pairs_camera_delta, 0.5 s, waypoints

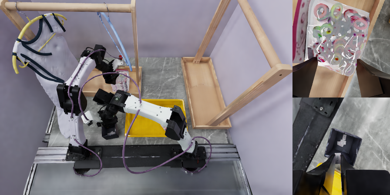R -206 147 781, -53 67 52, -52 -74 43, 10. L -214 -127 974, 52 28 80, 28 84 -47, 71. Camera 936, 1 -47 -88

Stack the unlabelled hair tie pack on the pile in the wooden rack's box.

R: position x=-6 y=-1 z=-1 rotation rx=+0.6 ry=-1.0 rz=+0.6 grip=-10 | L: position x=-1 y=-3 z=-2 rotation rx=+0.3 ry=+0.0 rz=-0.1 grip=-11
